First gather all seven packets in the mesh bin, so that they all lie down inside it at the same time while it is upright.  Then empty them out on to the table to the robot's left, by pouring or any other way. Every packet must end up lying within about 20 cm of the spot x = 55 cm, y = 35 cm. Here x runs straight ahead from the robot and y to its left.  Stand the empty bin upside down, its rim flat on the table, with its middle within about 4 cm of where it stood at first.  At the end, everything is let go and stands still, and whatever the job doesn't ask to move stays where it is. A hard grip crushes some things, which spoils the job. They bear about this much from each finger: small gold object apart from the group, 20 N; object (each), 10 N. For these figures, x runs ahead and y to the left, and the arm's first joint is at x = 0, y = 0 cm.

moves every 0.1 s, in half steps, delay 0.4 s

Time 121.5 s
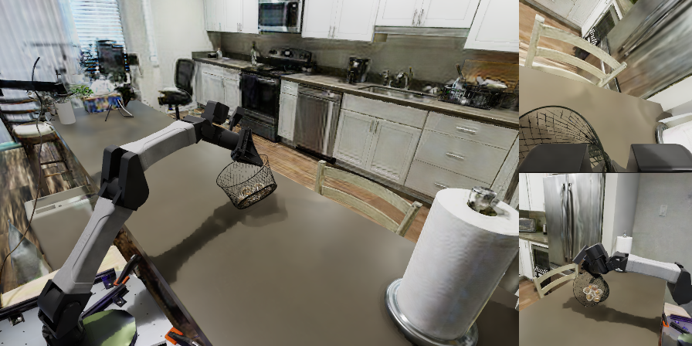C529 R508597444592537516538434435006

R458448596506464476494
R456442596510464475494
R455448595510466475494
R447458591508464476494
R440466587506462475494
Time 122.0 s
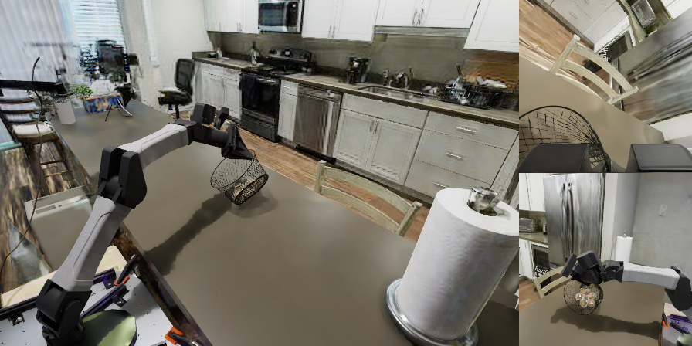C529 R501598458590533528544425450006

R444466575506464476494
R438452569508462476494
R432426565515460471494
R438412554520466474494
R430396553523462470494
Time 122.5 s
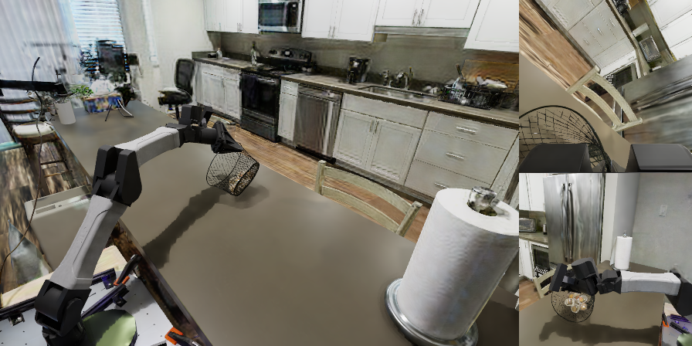C529 R491599473585528545545418464006

R420402554523458470494
R431404544523464475494
R423404547522460473494
R415402547522456471494
R429404534521464476494
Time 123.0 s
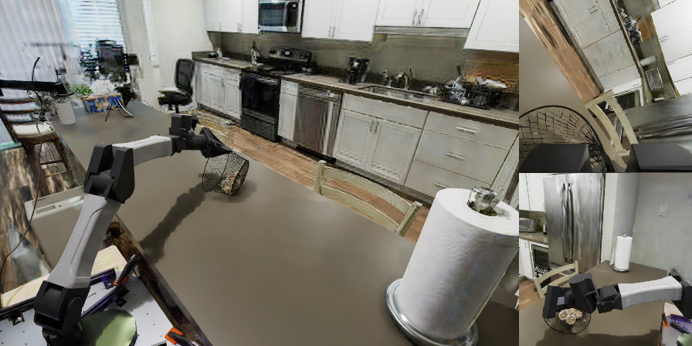C529 R480604484577523559542412480006

R427404534522460473494
R425402533523456470494
R423402529523452464494
R423400528526450461494
R424402525528448460494
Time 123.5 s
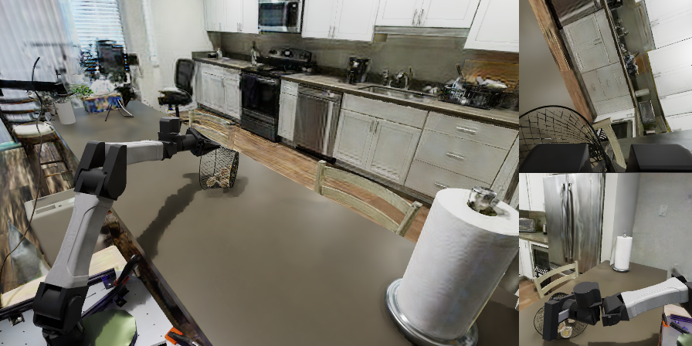C529 R467602492565515575533406490006

R425404521529448458494
R424406514531450457494
R426408512533450456494
R428412507535450456494
R431414503537452455494
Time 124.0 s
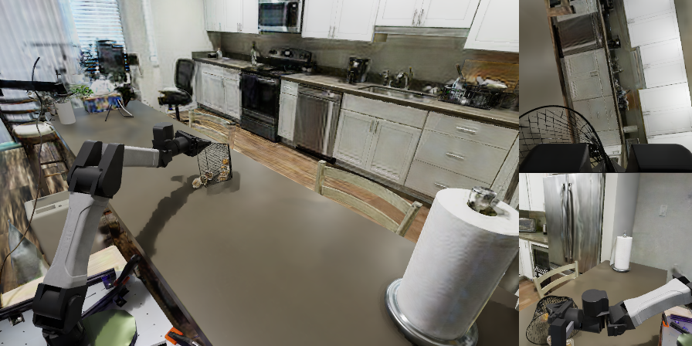C529 R458601497547506588520402496006

R434420500541454454494
R441426496542456451494
R447444494542460451494
R452460490539464454494
R455464488535470462494
